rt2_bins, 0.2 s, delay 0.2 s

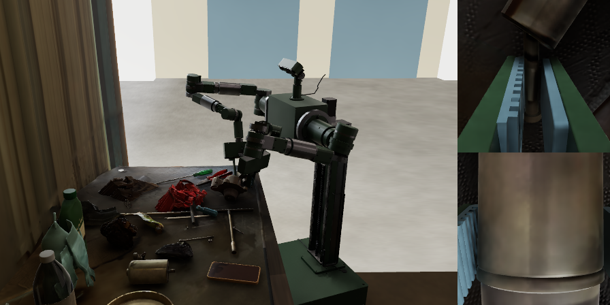R 253 -42 35, 8 41 -91, 98 -18 1, 52. L 257 71 28, 8 -18 -98, -93 -38 -1, 8. Camera 947 1676 818, -32 -88 -34, -94 34 0

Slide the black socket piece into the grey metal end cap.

0 128 128 128 128 128 128 165 128 127 128 128 128 128 255
